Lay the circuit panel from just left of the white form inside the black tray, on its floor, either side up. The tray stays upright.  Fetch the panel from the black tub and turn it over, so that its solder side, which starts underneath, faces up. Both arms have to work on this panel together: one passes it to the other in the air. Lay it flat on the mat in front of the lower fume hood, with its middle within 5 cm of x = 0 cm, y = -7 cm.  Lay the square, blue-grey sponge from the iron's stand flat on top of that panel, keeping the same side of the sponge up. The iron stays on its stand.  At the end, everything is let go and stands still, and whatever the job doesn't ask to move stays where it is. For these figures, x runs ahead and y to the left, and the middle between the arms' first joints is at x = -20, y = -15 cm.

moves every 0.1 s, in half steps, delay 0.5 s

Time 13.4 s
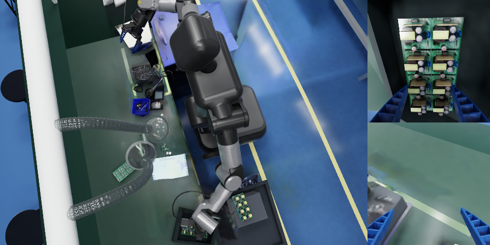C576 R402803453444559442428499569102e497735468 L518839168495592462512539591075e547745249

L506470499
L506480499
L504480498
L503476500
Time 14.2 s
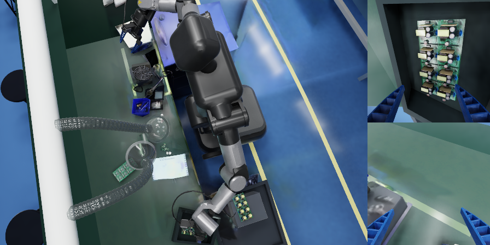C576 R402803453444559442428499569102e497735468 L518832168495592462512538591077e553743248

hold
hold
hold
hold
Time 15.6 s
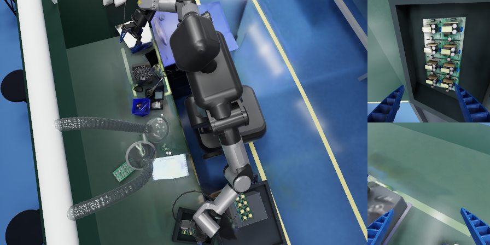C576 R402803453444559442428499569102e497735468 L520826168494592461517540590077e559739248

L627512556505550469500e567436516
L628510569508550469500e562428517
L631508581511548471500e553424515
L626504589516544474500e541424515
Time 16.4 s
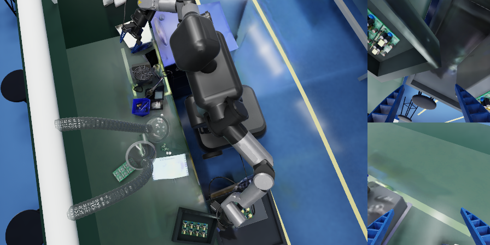C576 R402803453444559442428499569102e497735468 L561829184500593464579522557077e582719252

L541494536507508493500e505476503
L517498514e502490501
L503500502
hold
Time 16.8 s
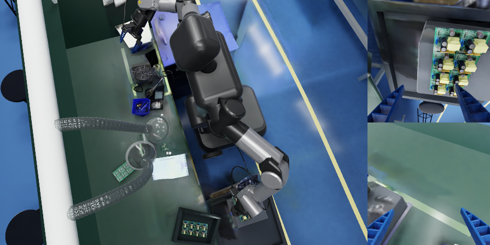C576 R402803453444559442428499569102e497735468 L582829201507596473593504537077e587707254

hold
hold
L500508500500500500508
L500516497500500500508
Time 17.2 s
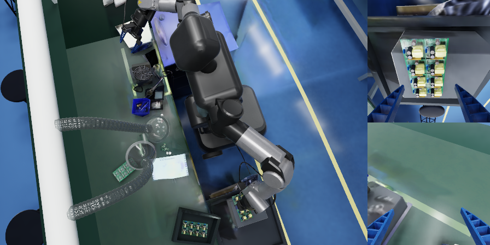C576 R402803453444559442428499569102e497735468 L587828205509597476594500534077e588703255

L498520499500500500505
L498518499
L498516499
L498516499
L500514500
L500512500
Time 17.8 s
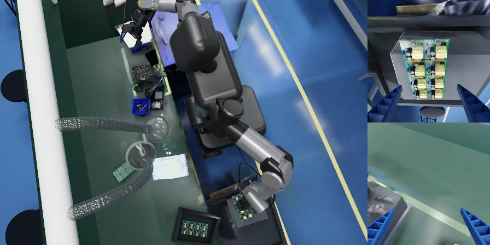C576 R402803453444559442428499569102e497735468 L587830205509597476594500534085e588705255

L499512502
L499510502
L500510500
L500510500
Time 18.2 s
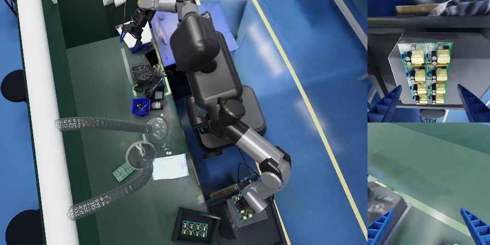C576 R402803453444559442428499569102e497735468 L587833204509597476594500533085e587708255

L499510502
L500508500
L502508501
L500508503
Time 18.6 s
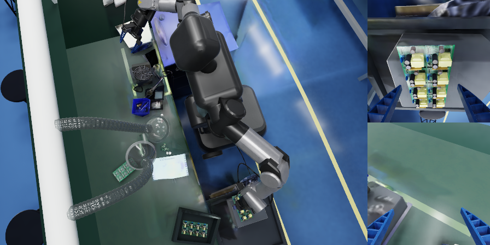C576 R402803453444559442428499569102e497735468 L587835204509597476594500533085e587710255

L499510502
L500510500
L500508500
L500508500
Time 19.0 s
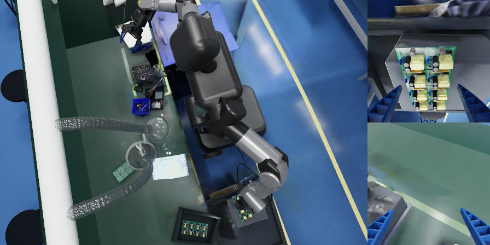C576 R402803453444559442428499569102e497735468 L587836204509597476594500534085e587712255

L499506502
L500504503
hold
hold
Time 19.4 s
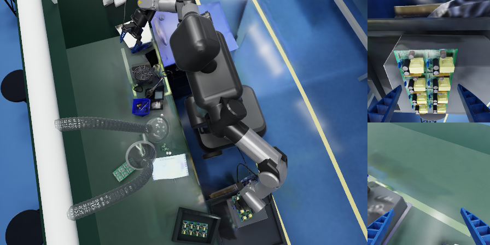C576 R402803453444559442428499569102e497735468 L586838204509597476594500533085e587714255

hold
L499502502500500500460
L500502500500500500460
L500500500500500500460
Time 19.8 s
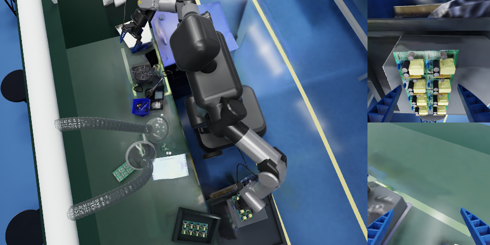C576 R402803453444559442428499569102e497735468 L586839204509597476594500534085e587714255

L500500500500500500460
L500500500500500500460
L500500500500500500460
hold
hold
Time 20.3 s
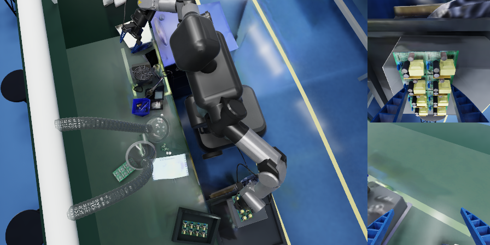C576 R402803453444559442428499569102e497735468 L586839204509597476594500534062e587714255

L500488500
L500476500
L500468497
L500468497
L501470498
L501470498
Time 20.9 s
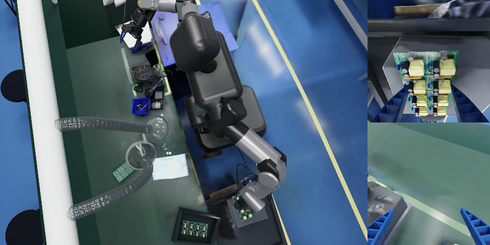C576 R402803453444559442428499569102e497735468 L586838204509597476594500534062e587713255

L501468498
L500480497
L500480497
L498474499
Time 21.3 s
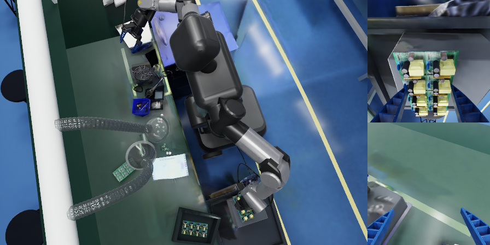C576 R402803453444559442428499569102e497735468 L586832204509597476594500534062e587708254

L500468497
L500470500
L500470500
L500470500
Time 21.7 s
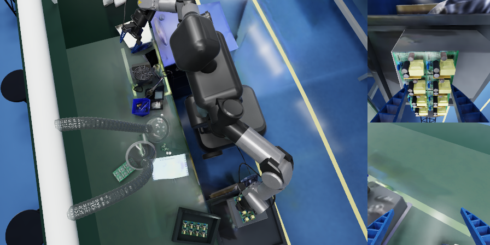C576 R402803453444559442428499569102e497735468 L587828204509597476594500534062e587702254

L501468498
L500480497
L500492497
hold
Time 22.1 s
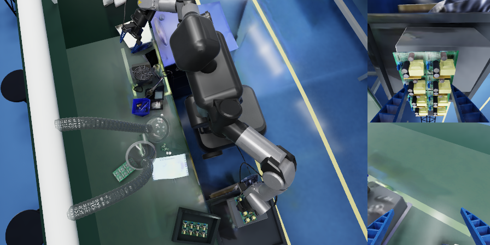C576 R402803453444559442428499569102e497735468 L586822204509597476594500534062e586696254

hold
hold
L493502503500498503490e500500500
L479506512503494507490e502502501
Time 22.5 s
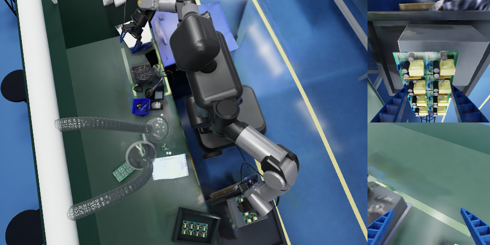C576 R402803453444559442428499569102e497735468 L587818204509597476594500534062e586693254

L461514524506490512490e501506498
L437520536510484517490e501512498
L419524548515478520490e501516498
L400524561520474527490e500518497
L382520573525472530490e499520494
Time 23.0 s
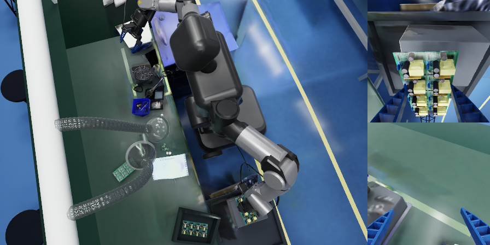C576 R402803453444559442428499569102e497735468 L585818205508597477593501536062e586693254

L368514586530470531490e499524494
L354504595534468532490e498526496
L343490604540470533490e496528495
L337474612546472535490e495528494
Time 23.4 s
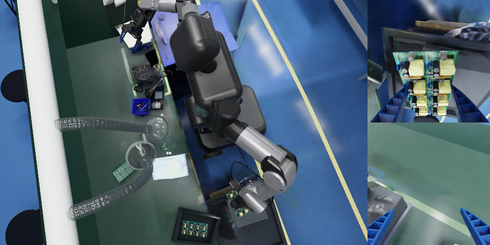C576 R402803453444559442428499569102e497735468 L566823217493599490584511553062e585696253

L334454620549472535490e493528493
L335434626553474533490e493528493
L341414627557478533490e490530493
L350394624560482533490e490530493
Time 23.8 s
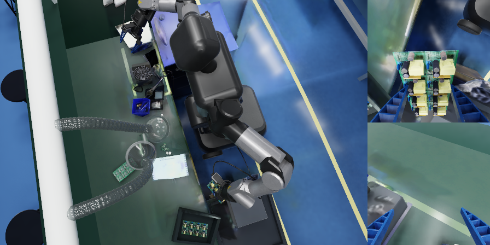C576 R402803453444559442428499569102e497735468 L540823234473596509568512572062e585700252

L367378622561488528490e489530492
L381364616560492526490e486530492
L398356609560496526490e486528492
L418352599559500524490e486526492
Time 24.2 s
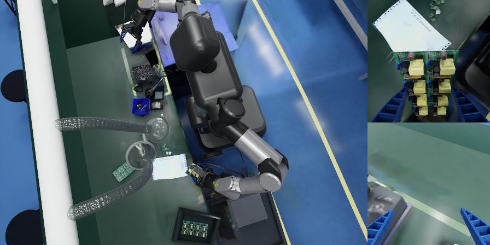C576 R402803453444559442428499569102e497735468 L506810260447577536550495586062e583706251

L438352588557502521490e486524492
L453358577552504517490e486522495
L468368563547508514490e486520495
L480380552542508513490e486518495
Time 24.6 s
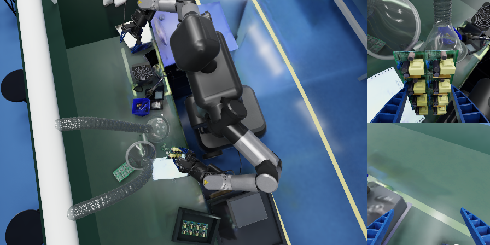C576 R402803453444559442428499569102e497735468 L481783284431543559547465581062e581711249

L488398541535508513490e489514495
L494418533527508510490e491512496
L497440522520506507490e492510497
L501464513512504504490e496506499
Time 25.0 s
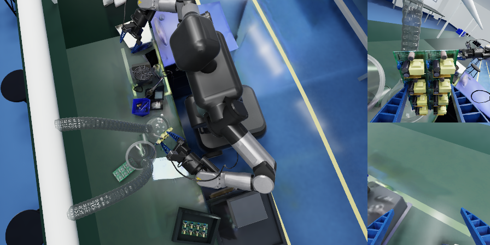C576 R402803453444559442428499569102e497735468 L470753300430510571554443562062e578716248

L501486506e500502500
L500494503
L500496503
L500496503
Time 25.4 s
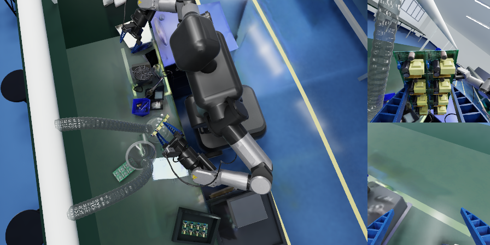C576 R402803453444559442428499569102e497735468 L468736307433490574561436547062e576718247

hold
hold
hold
hold
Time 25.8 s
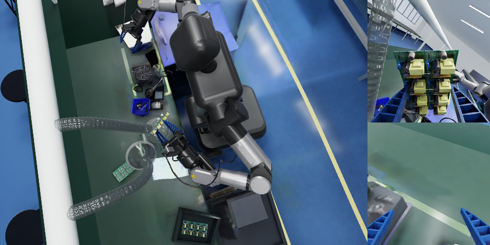C576 R402803453444559442428499569102e497734469 L468734307434488574562435545062e576718247

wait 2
R500460476489494495500
R501418450480486491500
R503404433477482491500
R510412426475482490500
R525424417475482490500
R531432412475482490500
R534454421480484491500
R531470436485488494500
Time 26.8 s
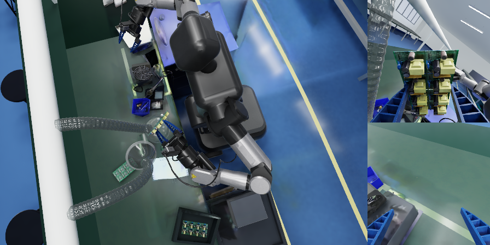C576 R403790444452554431423512563102e496731470 L468734308434488574562435545062e576719247

R532476437486490492500e508490506
R522486459489492495500e503486507
R526494460492492494500
R533490447489492492500
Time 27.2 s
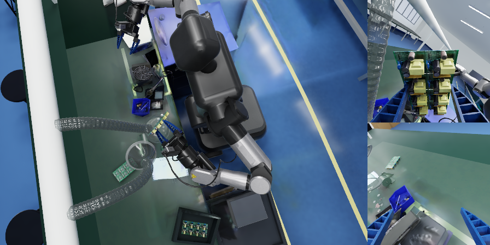C576 R408776427465544417418528550102e495729471 L468734308434488574562435545062e576719247

R538484436486490492500
R525490459491492496500
R525494459491492496500
R532490444487492494500
